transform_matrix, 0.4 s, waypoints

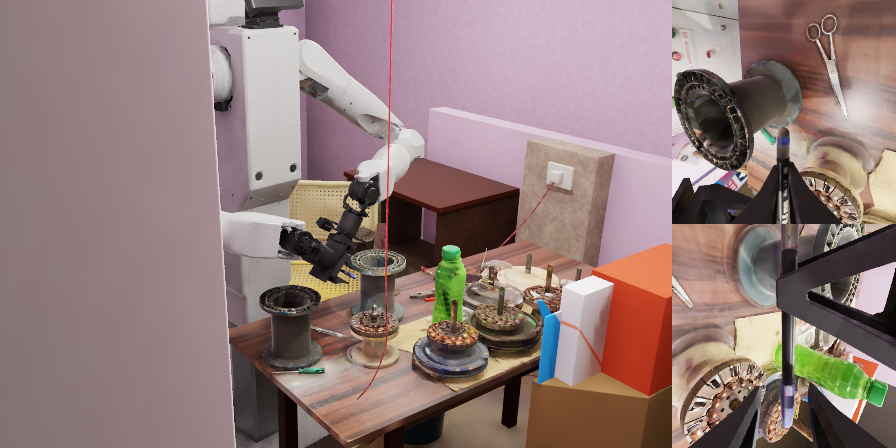R 433 -14 209, 4 76 -64, 4 64 76, 36. L 361 0 212, -4 -50 -86, 6 86 -50, 8. Camera 1662 -1196 970, -69 64 -34, 68 73 0
right matrix: -0.998 0.045 0.043 0.433 0.061 0.643 0.764 -0.014 0.007 0.765 -0.644 0.209; gripper: 0.036
left matrix: -0.997 0.057 -0.041 0.361 0.070 0.862 -0.502 0.000 0.007 -0.503 -0.864 0.212; gripper: 0.008

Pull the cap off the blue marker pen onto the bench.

right matrix: -0.998 0.045 0.043 0.436 0.061 0.643 0.764 -0.013 0.007 0.765 -0.644 0.210; gripper: 0.000
left matrix: -0.998 0.056 -0.040 0.361 0.069 0.862 -0.502 0.000 0.007 -0.503 -0.864 0.212; gripper: 0.000
